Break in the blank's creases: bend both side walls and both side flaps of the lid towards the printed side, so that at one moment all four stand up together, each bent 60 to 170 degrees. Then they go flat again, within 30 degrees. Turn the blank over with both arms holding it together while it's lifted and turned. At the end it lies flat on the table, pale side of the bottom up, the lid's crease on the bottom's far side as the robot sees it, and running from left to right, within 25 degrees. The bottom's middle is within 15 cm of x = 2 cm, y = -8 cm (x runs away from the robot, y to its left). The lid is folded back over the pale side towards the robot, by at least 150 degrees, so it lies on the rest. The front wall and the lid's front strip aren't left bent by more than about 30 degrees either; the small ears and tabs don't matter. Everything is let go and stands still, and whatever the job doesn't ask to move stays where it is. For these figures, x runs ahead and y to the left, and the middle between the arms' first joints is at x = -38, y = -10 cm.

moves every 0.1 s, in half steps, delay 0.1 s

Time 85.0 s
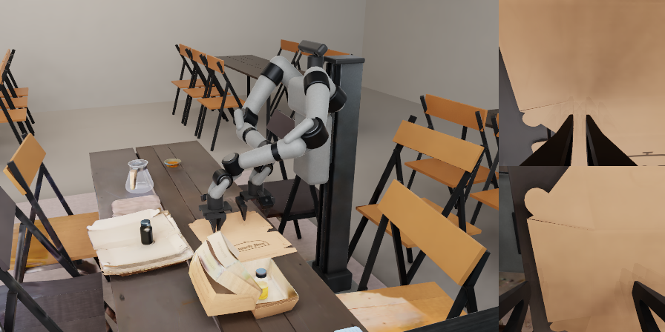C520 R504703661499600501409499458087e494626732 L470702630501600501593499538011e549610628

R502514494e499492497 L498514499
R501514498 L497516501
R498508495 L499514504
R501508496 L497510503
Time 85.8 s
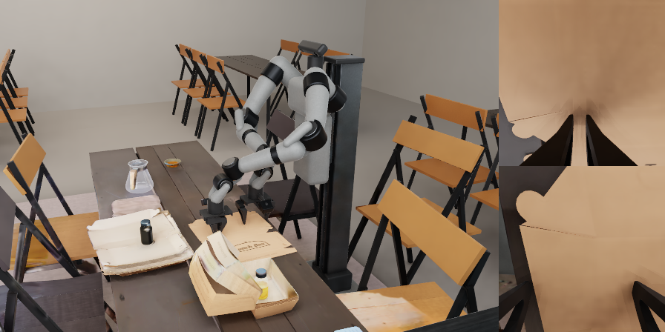C520 R503706661498600501409499458087e494626731 L470706630501600500592499539011e548613629

R503506497 L496504505
R503506499 L496504505
R505506498 L497504507
R505504498 L498504506
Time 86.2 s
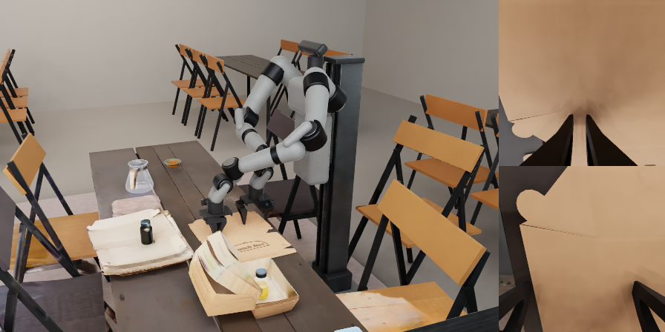C520 R503706660498600500409498458087e494625731 L470706630501600500592499539011e548613629

R504504500 L498502506
R504504500 L498502506
R503504499 L500502506
R503504499 L500502504
R502504501
R502504501
R503504499
R503504499
R502504501
R502504501
R503504499
R503504499
R503500499498502499500
R502498501498506499500 L499502502
R504498501
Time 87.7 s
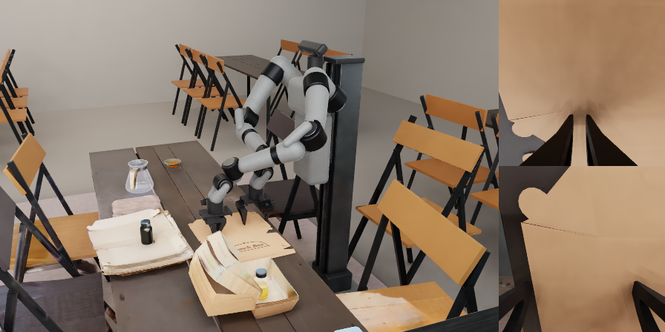C520 R503706660498600499409498458087e494626731 L470706630500600500592500539011e548613629

R503500503 L500502504
R503500503503500499471
R503500503501500498471e499492497
R501500503500500500481
